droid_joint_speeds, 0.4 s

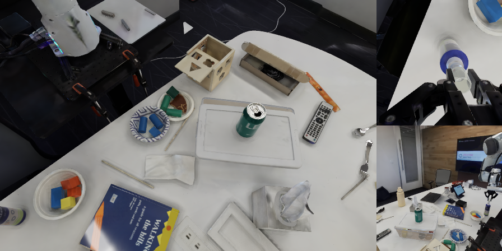R joints -26 38 -36 -117 36 144 -17, 271 -518 204, -2 0 -100, 94 35 -2, 24. Camera 693 -178 728, -30 34 -89, 74 68 1

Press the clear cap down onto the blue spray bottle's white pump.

[-0.02, 0.04, 0.02, 0.01, 0.03, 0.02, -0.02, 1.00]
